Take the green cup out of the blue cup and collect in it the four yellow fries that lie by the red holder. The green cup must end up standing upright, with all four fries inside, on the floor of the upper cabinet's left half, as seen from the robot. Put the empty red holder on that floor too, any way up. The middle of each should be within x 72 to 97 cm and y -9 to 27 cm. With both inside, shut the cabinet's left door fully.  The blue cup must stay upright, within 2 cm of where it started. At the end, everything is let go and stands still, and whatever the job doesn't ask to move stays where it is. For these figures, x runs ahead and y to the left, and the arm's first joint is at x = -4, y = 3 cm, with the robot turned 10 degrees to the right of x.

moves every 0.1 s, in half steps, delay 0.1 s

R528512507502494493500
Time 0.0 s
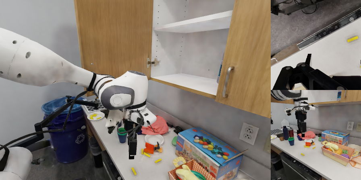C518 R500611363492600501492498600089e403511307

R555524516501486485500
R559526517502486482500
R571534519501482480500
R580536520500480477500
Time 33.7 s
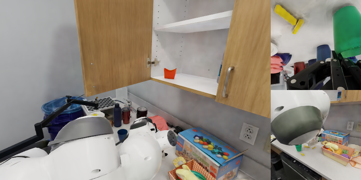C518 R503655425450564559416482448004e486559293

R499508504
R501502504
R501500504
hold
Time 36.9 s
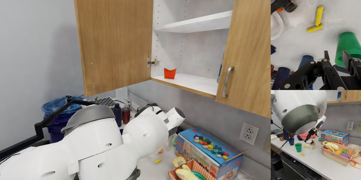C518 R518650421452583528458507410031e487557306

R545498483497452469500
R543496484497452469500
R543496482497452469500
R541498483497452469500
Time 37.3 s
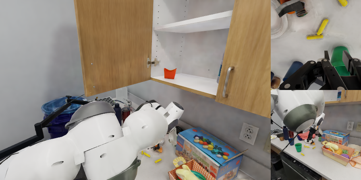C518 R524651419460590518481511402031e487557311

R541500483497452469500
R541504483495452470500
R541508483495452470500
R539516484495452470505
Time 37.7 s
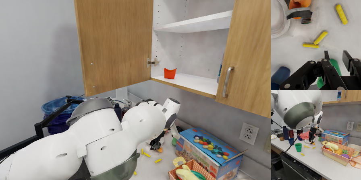C518 R531652418472595509506511401031e486556315

R539520484495452470505
R536526487498454471500
R533528490501460474500
R527526492503466478500
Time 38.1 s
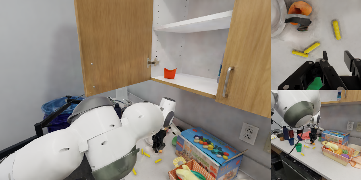C518 R537656416484599501530506405036e486556318

R514518493503476484500
R509516495502480487500
R505514496502482489500
R505514496502482489500
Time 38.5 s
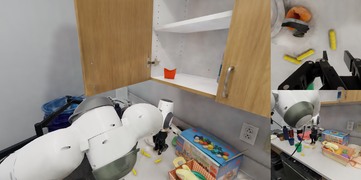C518 R541659415492600499542503409036e486556318

R503516497502482489500
R502516495502482489500
R502516495502482489500
R499510496504486492500
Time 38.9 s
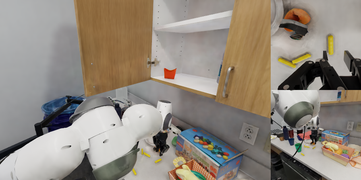C518 R543661415497600498549500413036e486556319

R495506498504490494500
R493502498503494497500
R490500497
R490500497
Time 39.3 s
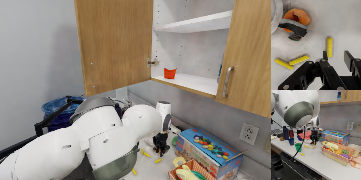C518 R543662415499600498552499414036e486557319

R490500497
R490498495
R492498495
R494496496
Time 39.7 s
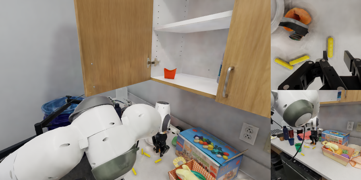C518 R543662415500600499553499415036e486556319

R497496497
R497498499
hold
R497500503
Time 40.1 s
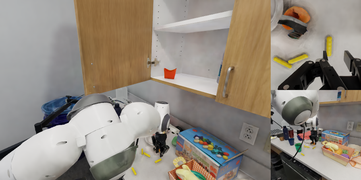C518 R543662414501600499553499415036e485554318

R497500503
R497500503
hold
hold
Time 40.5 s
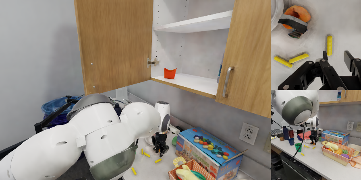C518 R542662414500600499553499415036e485554318

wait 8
R499520504
R498540507
R498556507
R502570506
R504568505
R508564504
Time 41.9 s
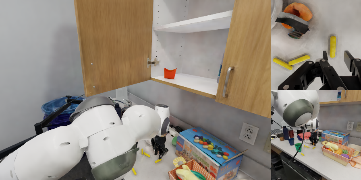C518 R541668415498600500553501415036e486556319

R512550504
R514540503
R517526505498500494500
R517518505498500494500
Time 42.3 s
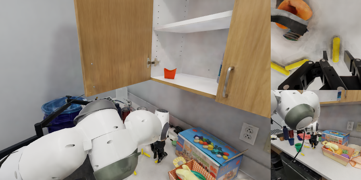C518 R540674415497600501553502415036e487559320

R518512504498502494500
R518512504497502492500
R518512504497502492500
R518512504497502492500
R515510505498502494465
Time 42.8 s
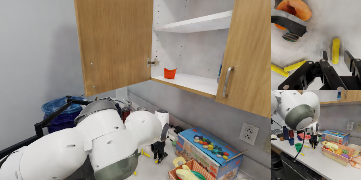C518 R540675415498600500553501416036e488560320

R510508505499502498465
R506506504500502500468
R503502501500500500479
R502500499500500500489
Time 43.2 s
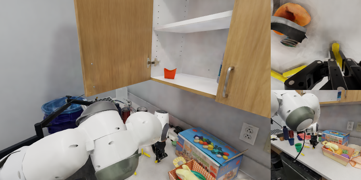C518 R542676416500600500553500415011e488561321

R499500498500500500491
R497500499500500500491
R497500499500500500491
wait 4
R495474498
R493446498500504500491
R476406498501514502491
R462370495501526504491
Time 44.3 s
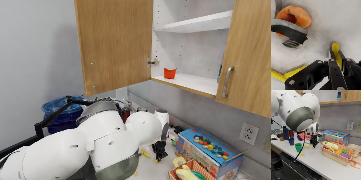C518 R542674417500600501552501415010e487560321

R429360486501536508491
R401364479499544509491
R381404471497542510491
R373442468496538508491
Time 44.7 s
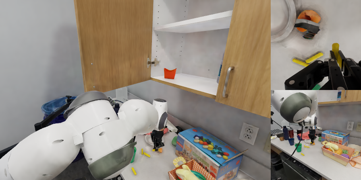C518 R538658420499600506539506408010e484552318

R377472466496534508491
R381488471498532507491
R384494474500532506491
R394494477502530506491
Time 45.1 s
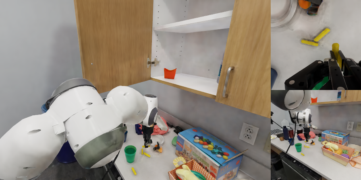C518 R520652420496600506520507402010e477541315

R418492479501522502491
R430490479499520503491
R441488479499518503491
R444488482501516502491
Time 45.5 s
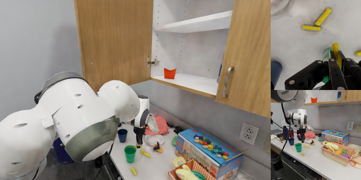C518 R508653419495600507509508401010e473537314

R451488484501514502491
R457490482500512500491
R464490483500510500491
R469488484500510500491
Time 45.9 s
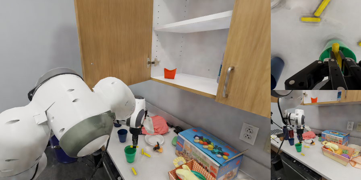C518 R503653419494599508503508400010e471534314

R469488486498508501491
R471488485498508501491
R472488487500508500491
R478490487500506500491
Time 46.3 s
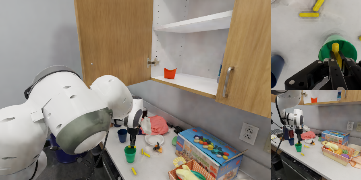C518 R499653419494599508499508400010e469533314

R484490487
R488490485
R491488486
R491488488
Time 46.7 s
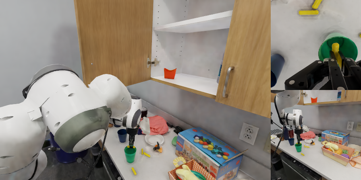C518 R498653419494599508498508400010e468532314

R491488488
R491490488
R495492491
R498496494
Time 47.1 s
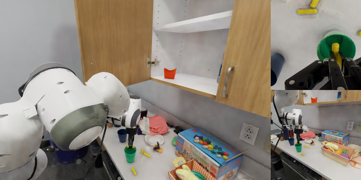C518 R497652418494599509496509400010e467531314

hold
hold
hold
R501502504
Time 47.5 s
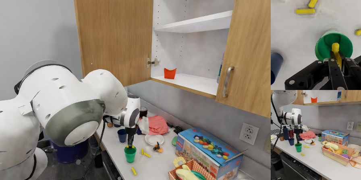C518 R497651417495600508497508400010e465529314

R501502504
R499502504
R499502504
R499502504
R499502504
R499502504
R499502504
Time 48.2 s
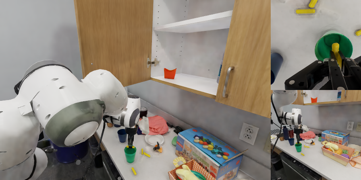C518 R497651417495600508497508400010e465529314

hold
hold
hold
R505498502
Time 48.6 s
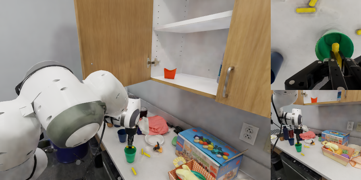C518 R496651417494599509497508400010e466529314

R504498501
hold
hold
hold
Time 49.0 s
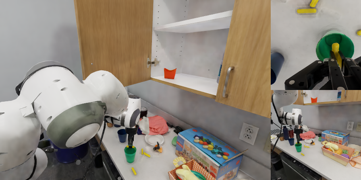C518 R497651418494599509497509400010e466530314

hold
R499520498
R499538498
R500556500
R499566503
R499564504
R500558506
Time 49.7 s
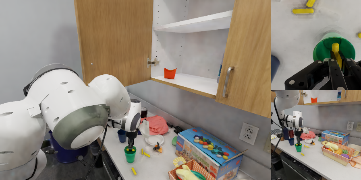C518 R497657417493599508497508400010e468531315

R500544506
R501534508
R503520508
R505510507
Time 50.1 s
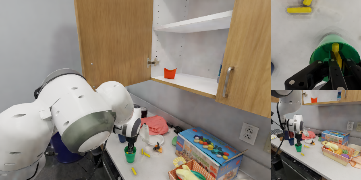C518 R496664417492599508498508400010e471535317

R505506507
R505504507
R505504507
R504504505
R501504504501504497514
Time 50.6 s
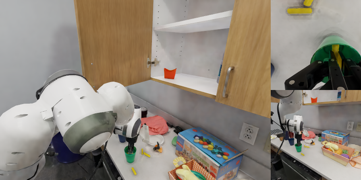C518 R496665417493599508498508400010e472535317

R501502502499502498512
R501502502500502500512
hold
hold
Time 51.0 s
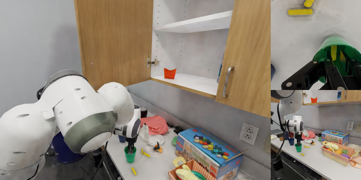C518 R497665417494599508497508400022e472536318

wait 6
R499470498
R499440498
R504414501501508497500
R509398497499516496500
R519422493495530493500
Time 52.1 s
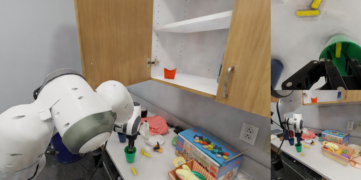C518 R498659421495599512494512401022e470534316

R523448494495542491500
R524474496495550491500
R524486502497554491500
R529490509500554489500
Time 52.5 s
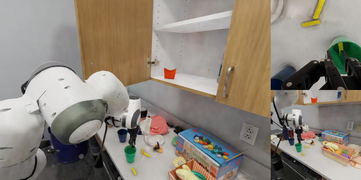C518 R502652422501599512476512404022e465530317

R532490512502554487500
R536486512502554487500
R541486513501554485500
R541486513501556485505
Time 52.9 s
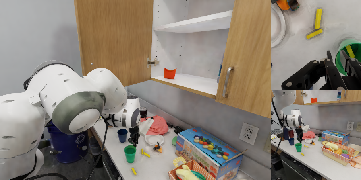C518 R506652425508599513451515414022e463529323

R541488513501556485505
R537492514502556487506
R535494515501554491500
R533500514501554496500
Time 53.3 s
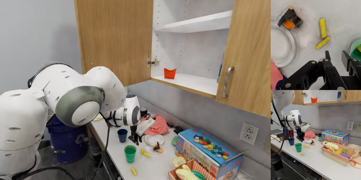C518 R511652428517598510430519431028e461529328

R530504512498556501500
R526514512496556506500
R520522514495556510500
R513530517495554517506
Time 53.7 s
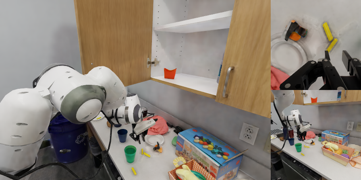C518 R515652431520598507415521452029e461530333

R506536517496554523506
R502536516497550527505
R501532515496544525500
R498528513497538522500
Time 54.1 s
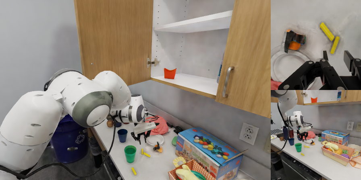C518 R517656434515599503405515473035e464535337

R496518508496526518500
R494514507495524517500
R491512505495524517500
R491514505495526517500
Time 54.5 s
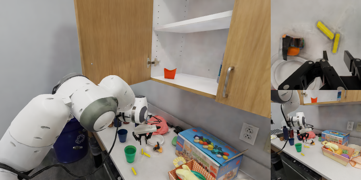C518 R518660436508600502401508489035e468540339

R491516505496528518500
R491512503497520514500
R491508499496512512500
R490502495495508510500
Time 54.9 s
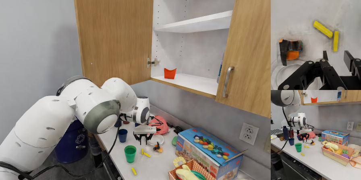C518 R518662438504600502400504499035e470542341

R489498493495506508500
R489498493495504508500
R486498492495504508500
R490498495496502506500
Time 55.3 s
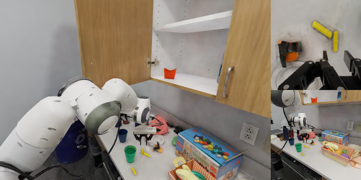C518 R518662437502600501400502502035e470543341

R494498496
hold
hold
hold
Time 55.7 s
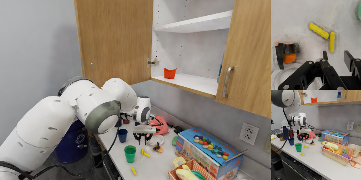C518 R517662437500600499400500503035e470543341

hold
hold
hold
hold
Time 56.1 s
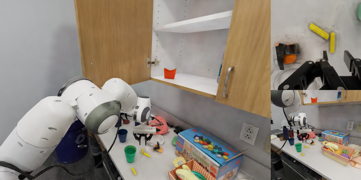C518 R517662437500600499400500503035e470543341

R498520501
R496538499
R496554499
R497564503
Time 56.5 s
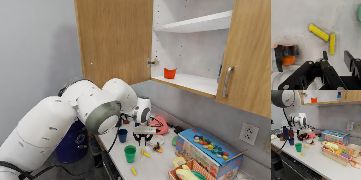C518 R516663436499600499400499502035e470543342

R501562508
R504556511505498496500
R509544512507498495500
R511534513506498493500
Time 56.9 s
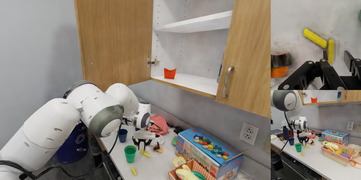C518 R515671435497600497400497502035e472547344

R513520512504498494500
R512512510504498492500
R510506511504498492500
R510504511504498492500
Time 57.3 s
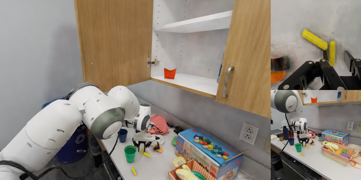C518 R515675436496600498400496502035e473549344

R510504511504498492500
R512506509504498492500
R509506507504500494465
R504506505503502497465
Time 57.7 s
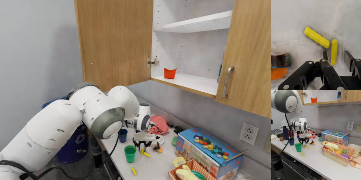C518 R516675436498600499400498501034e473549344

R501504502501502497468
R498502501500502500479
R497500499500502500489
R497498499500502500492
